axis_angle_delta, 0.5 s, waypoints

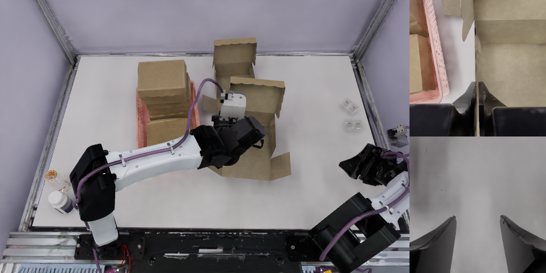R 210 -390 127, 78 27 -56, -1 -89 -45, 50. L 287 -29 188, 84 -4 -53, -8 -100 -5, 2. Camera -175 11 956, 50 2 -87, 1 -100 -2

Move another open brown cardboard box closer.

right position: 0.0 0.0 0.0; gripper: 5.2
left position: 1.5 -11.5 -8.4; rotation: -0.40 -0.51 0.76 4.2; gripper: 0.0
